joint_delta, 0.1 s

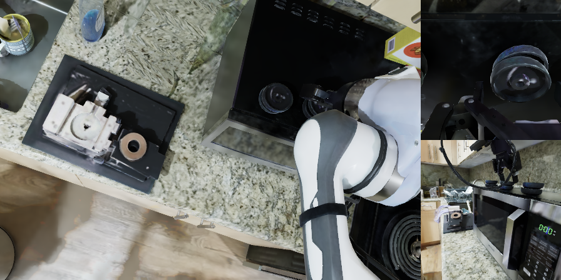R joints -8 11 -10 -92 4 126 -1, 688 -216 327, 36 -11 -93, 30 96 0, 81. Camera 452 208 1006, 21 -25 -95, -5 -97 24

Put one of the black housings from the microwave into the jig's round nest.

R501493500490500502500501
